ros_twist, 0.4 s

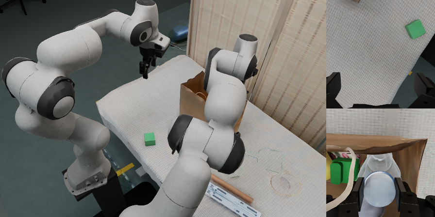R 662 50 271, -1 -3 -100, 8 -100 2, 34. L 397 336 378, -1 0 -100, -86 -52 1, 85. Camera -82 -411 1170, 38 51 -77, 80 -60 0

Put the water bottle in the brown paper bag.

right_twist: {linear: {x: 0.000, y: -0.001, z: -0.063}, angular: {x: -0.01, y: -0.01, z: 0.01}}
right_gripper: {position: 0.000}
left_twist: {linear: {x: -0.002, y: 0.000, z: 0.000}, angular: {x: 0.00, y: 0.00, z: 0.00}}
left_gripper: {position: 0.085}
